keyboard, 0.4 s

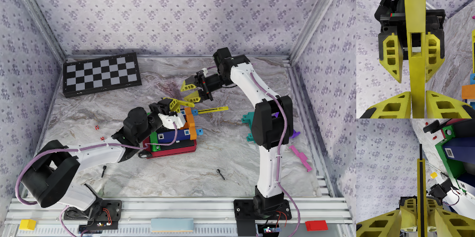R 25 736 534, -93 31 -22, 37 82 -44, 32. L -8 734 490, 70 7 71, 36 82 -44, 12. Camera 953, 0 86 50, 100 0 0

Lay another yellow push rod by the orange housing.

L> r1 w1 x12
